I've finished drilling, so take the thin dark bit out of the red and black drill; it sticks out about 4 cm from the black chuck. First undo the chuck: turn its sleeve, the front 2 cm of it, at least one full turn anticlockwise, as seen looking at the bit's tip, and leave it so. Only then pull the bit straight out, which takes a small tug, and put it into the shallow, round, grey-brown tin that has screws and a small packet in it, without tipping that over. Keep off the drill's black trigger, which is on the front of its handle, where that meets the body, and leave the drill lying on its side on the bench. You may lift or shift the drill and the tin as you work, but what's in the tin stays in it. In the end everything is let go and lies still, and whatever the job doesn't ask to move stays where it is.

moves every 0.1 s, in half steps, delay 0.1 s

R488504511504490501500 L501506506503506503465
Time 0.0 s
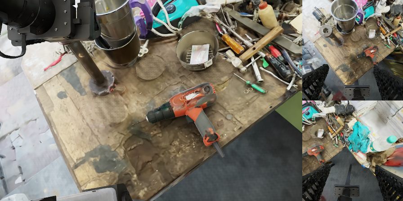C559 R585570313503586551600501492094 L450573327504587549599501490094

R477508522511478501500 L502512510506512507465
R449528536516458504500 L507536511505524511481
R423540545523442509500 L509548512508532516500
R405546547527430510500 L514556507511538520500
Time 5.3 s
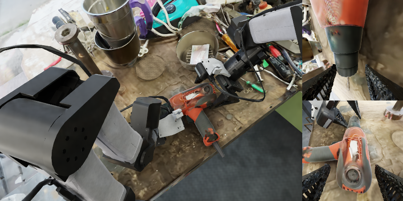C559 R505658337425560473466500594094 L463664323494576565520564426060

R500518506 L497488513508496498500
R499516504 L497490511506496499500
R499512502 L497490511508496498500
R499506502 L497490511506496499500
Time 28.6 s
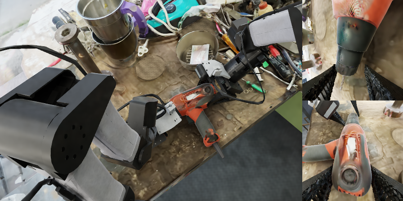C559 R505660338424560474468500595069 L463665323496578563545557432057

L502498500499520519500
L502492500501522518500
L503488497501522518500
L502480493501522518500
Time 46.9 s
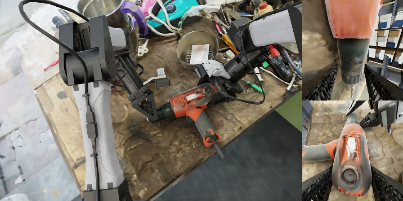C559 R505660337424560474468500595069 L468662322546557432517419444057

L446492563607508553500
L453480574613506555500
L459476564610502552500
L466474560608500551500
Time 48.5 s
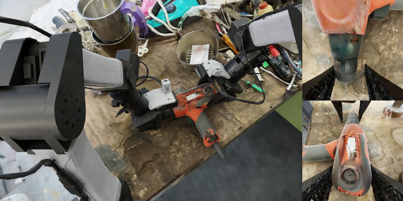C559 R505660337424560474468500595069 L466663321522597501530494405057

L477498516511500520500
L477498516511500518500
L477496514511498518500
L476496512508498514500
L482494511507498513500
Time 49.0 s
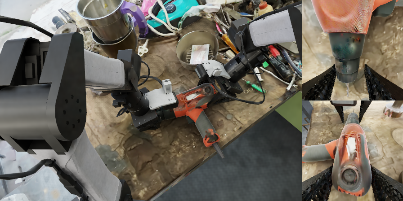C559 R505660337424560474468500595069 L466664322519598503530497405057

L488492511506500509500
L492490508505500505500
L497492505
L499494502
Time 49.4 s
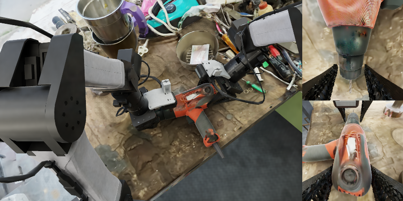C559 R505660337424560474468500595069 L464664323514599505531501405057

hold
hold
hold
L503502497500500498467
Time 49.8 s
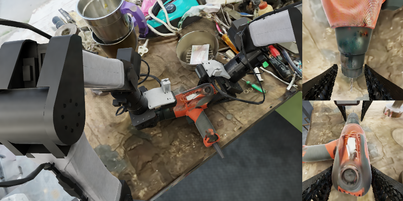C559 R505660337424560474468500595069 L463663323514599506531502405057

L503504497500500498467
L504504493498500499482
L502504491496500499487
L504504483484500496487
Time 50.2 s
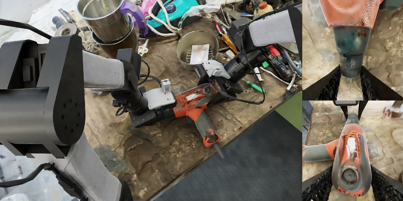C559 R505660337424560474468500595069 L464663322514599505531501405038

L506504476475502492487
L509500463457502484490
L512494449438504477490
L516484442417504468490
L518474433402504463490
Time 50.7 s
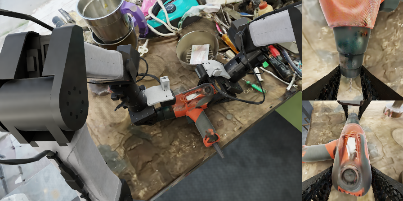C559 R505660337424560474468500595069 L464663322518598492530487406038

L518462435388502459490
L519450437381500456490
L516454448389500461490
L512456458400500464490
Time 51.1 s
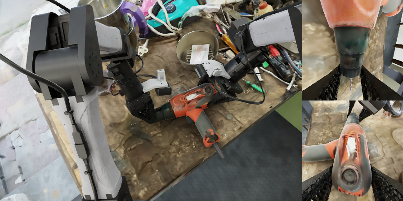C559 R505660337424560474468500595069 L464662321531582452525444421038

L509478477434498476490
L505500495463498485490
L505502497479498491490
L505502497483498492490
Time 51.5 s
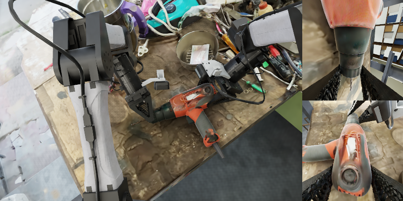C559 R505660337424560474468500595069 L464661321536565433520424438038

L505502495488496493490
L505502497490496494490
L505502497490496494490
L505502497490496494490
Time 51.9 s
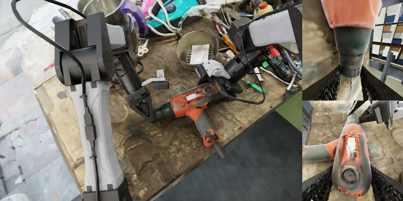C559 R505660337424560474468500595069 L464661321537563432519423439038

L505502497490496494490
L505502497493496496490
L505502497495498497490
L503502497
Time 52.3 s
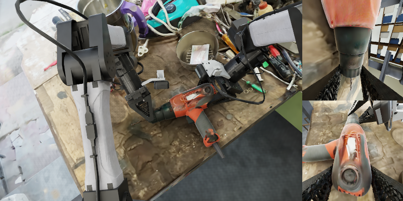C559 R505660337424560474468500595069 L464661321537560430518421442038

L503502497
L503502497
L503502497
L503502497
L503502497500498498519
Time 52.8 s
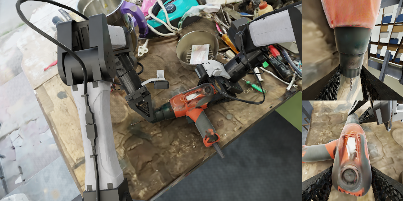C559 R505660337424560474468500595069 L464661321538560429518421442038

L503502497500498498519
L503500495500498498514
L496494493
L492494492501504504500
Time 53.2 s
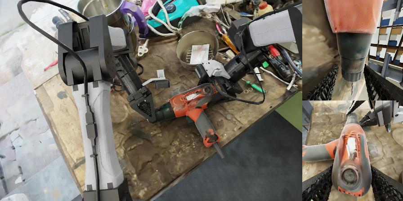C559 R505660337424560474468500595069 L466662321542559431518420443055

L492494492503506503500
L487500499513506509500
L482504509526508512500
L469508524544510520500
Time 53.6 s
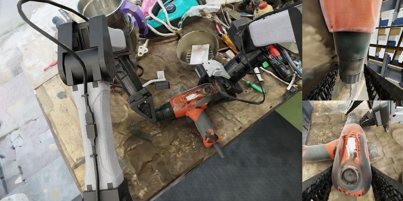C559 R505660337424560474468500595069 L466662320542558430518419444055

L457510542563510527500
L448506546572510531500
L441500550577508534500
L440500548576504532500
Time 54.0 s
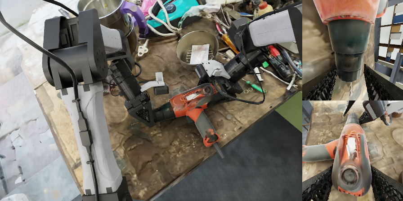C559 R505660337424560474468500595069 L464663319538571440520431431055

L443500544574502531500
L452502537567500526500
L459500533560500524500
L470496518540500519500
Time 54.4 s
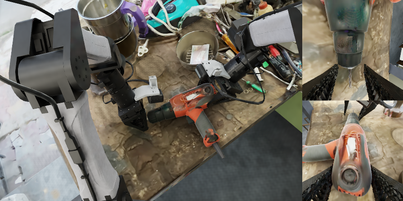C559 R505660337424560474468500595069 L458664318530588463525456414055

L478490504520500513500
L482488509513498511500
L483486513511500510500
L482486519513500511500
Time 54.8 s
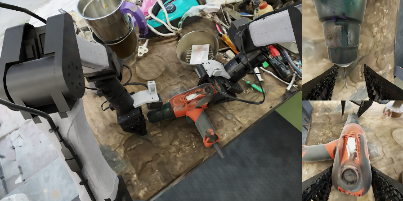C559 R505660337424560474468500595069 L457665316528592471526464411055

L483484521513500511500
L483484521513500511500
L483484521513500511500
L486488518511500510500
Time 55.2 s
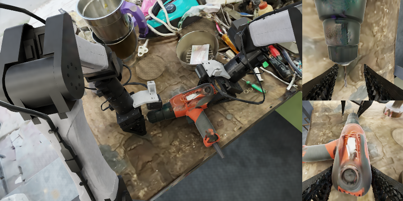C559 R505660337424560474468500595069 L457665316527592472526464410055

L490494511508500506500
L495500503
hold
hold
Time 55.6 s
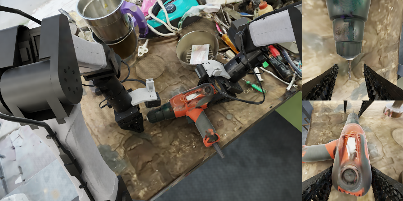C559 R505660337424560474468500595069 L455663318524594476527470408055

hold
hold
hold
L498500499500500500460
L495504497500500500460
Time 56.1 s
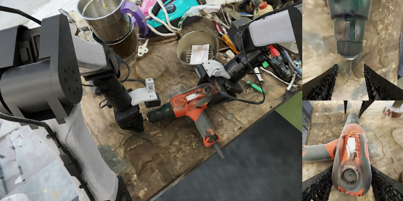C559 R505660337424560474468500595069 L455663318523594476527470409046

L496502499500500500462
L498502499500500500483
L500502500500502498495
hold
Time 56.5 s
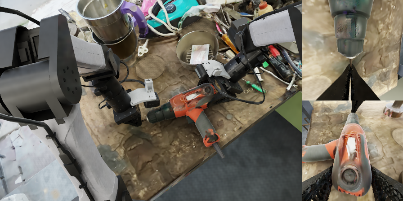C559 R505660337424560474468500595069 L454663318523594477528471409004

L495502497498502500500
L490502494497502503500
L479502489496502507496
L467502484492502510496
R507504504501500496490 L449502472488504519496
R517508510502502493490 L430502460482504527496
R534514518505506488490 L412502448477506539496
R547520523506506484490 L392500435472508551496
R559524528507508480490 L383496429467512558496
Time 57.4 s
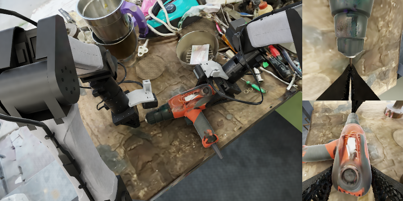C559 R504660337424560474467500594069 L453663317523594476529470409004

R570528532508510475490 L370494420465512563496
R573530533508510475490 L403494430467512548496
R573530535508512475490 L449492445472512528496
R540518519505506486490 L474494457477510514496
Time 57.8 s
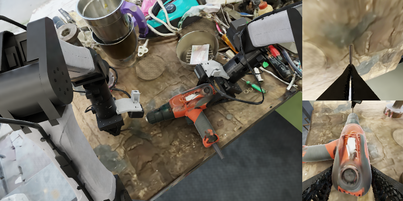C559 R505660337424560474467500595069 L437663312499595469536471411004

R505504503501500496490 L488496462479508507497
R505504503 L495496464480506503497
R509506504503500495490 L499496465482506501497
R512506505503500495490 L501498465482504501497
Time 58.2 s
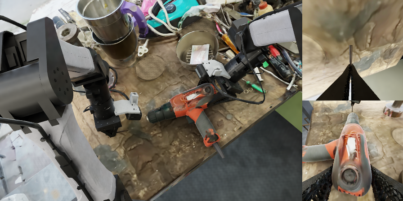C559 R505660337424560474468500595069 L434662311493594467536471411004

R512506505503500495490 L502498467481504499497
R510506506503500495490 L502498468483504498497
R510506506503500495490 L504500476487504499497
R509506504503500495490 L502504485491504498497
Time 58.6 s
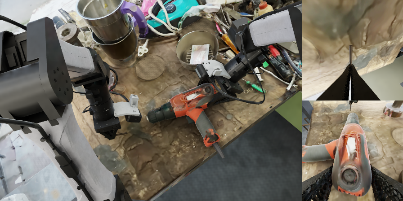C559 R505660337424560474468500595069 L434661308492592463535468412004

R509506504 L502506491495502497497
R507506504 L503506495
R507506504
R507504504
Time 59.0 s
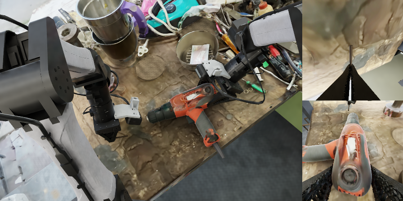C559 R505660337424560474468500595069 L434662306492591460534465413004

R507504504
R507504502
R507504502
R507504502
R505504503
R505504503
R505504503
R505504503
R505504503
R505504503
R504500501501500496527 L503484495500498498497
R506498500501500496527 L508468490497496497497
R501482496497500503518 L516430492502488491497
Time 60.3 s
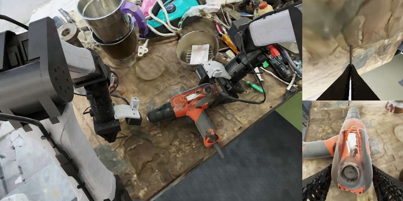C559 R508663338428565475467500594085 L434662306492591459534464413004

R482460488489502515500 L522392498510482489497
R475434482485500522500 L546368536524472488497
R473410482484502525500 L567362569534464487497
R473382490487502528500 L599396596538464486497
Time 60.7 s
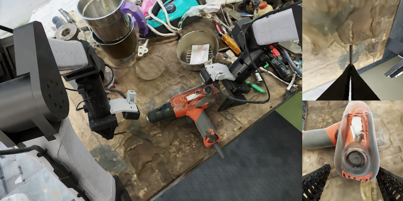C559 R512665338433570475466501594094 L436652305497592461536464414004

R474356503489504530500 L626426606536466487497
R474336519496510532500 L641448606531468486497
R475330525501514535500 L641454613533466485497
R505342519504534538500 L634464620533466483497
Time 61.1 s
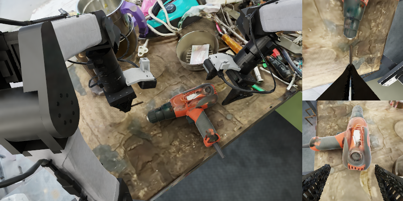C559 R514655338434570473465504594094 L452641320504597477543477413004

R530356513505550544500 L631476625530466482497
R553378497500564548500 L627488641532468481497
R557392504503570551500 L627492655537470482497
R553402505505568552500 L619500666537472482497
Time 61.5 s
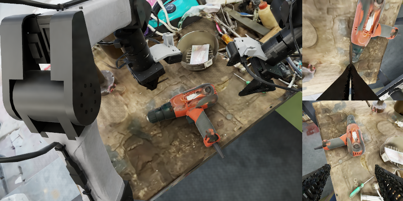C559 R526641337428569489483499599094 L471639333510599487551484415004

R551404505510566553500 L614504669537476482497
R550402504513562552500 L604512670534478481497
R552400503515558552500 L597514667534478481497
R540404504517546549500 L586510651532482481497
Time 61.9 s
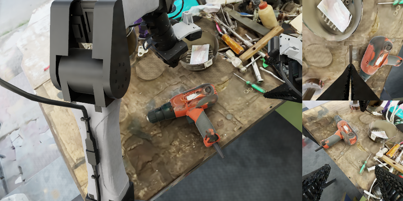C559 R545636331426564521526499597094 L487644356514599499558491419004

R528410505516538547500 L581504636530484482497
R505420505515522544500 L567492607527490485497
R488428503516510539500 L555484587525492485497
R473432507516500537500 L541478564521494486497
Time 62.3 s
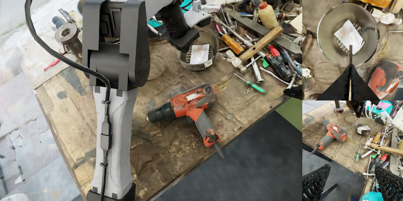C559 R556633329431560540549498587094 L495650371516598507561495421004

R463434508516494537500 L534476551519494487497
R459436510518492537500 L530476544517496487497
R459436510517492535500 L529476542517496487497
R459436509517492535500 L529476542515496488497
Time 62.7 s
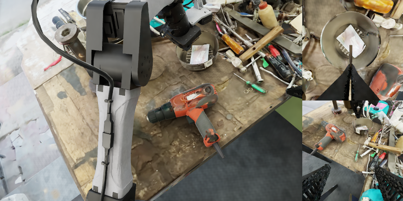C559 R557632329431560541551499586094 L496650373517598508562496422004

R459436509517492535500 L529476542517496487497
R460440506515492533500 L525480535514496490497
R464450503512490530500 L521488524511498493497
R469460500509490527500 L515490517507500496497
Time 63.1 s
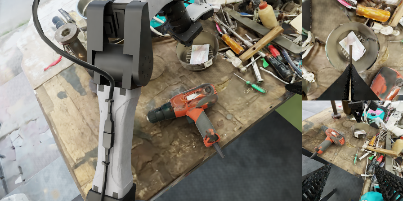C559 R556629331429555545552498585094 L498648376520597512563497423004

R474470496505490521500 L507494513505500497497
R478476495504492517500 L501500506
R483482496503492514500 L498504500
R487486497502494510500 L496504499
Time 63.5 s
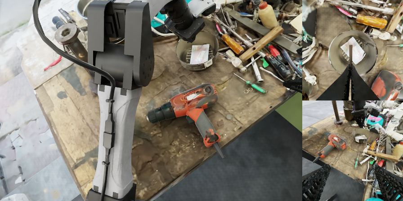C559 R554626331425549544551500586094 L500647378522596515563498422004

R491492498501496506500 L495504497
R496496499 L495504497
L495504497
L495504497
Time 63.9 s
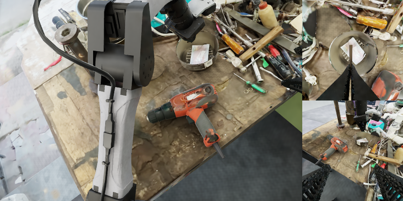C559 R553624331422545543549501587094 L501647378522596515563498422004

L497504497
L497504497
L497504497
L502514501502500501497
L509524504504500499497
L509546502
L508564500
L507572496
